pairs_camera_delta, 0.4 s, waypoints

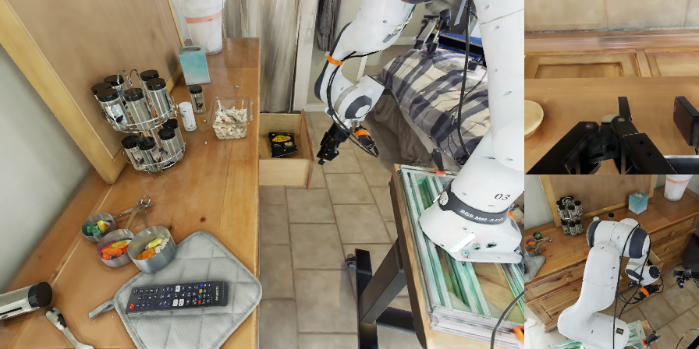R 238 -64 1029, -36 70 62, -1 66 -75, 40. Camera 485, -2 -73 -69

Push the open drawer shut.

position x=-79 y=-4 z=+5 rotation rx=+1.8 ry=-2.6 rz=+2.2 grip=-1
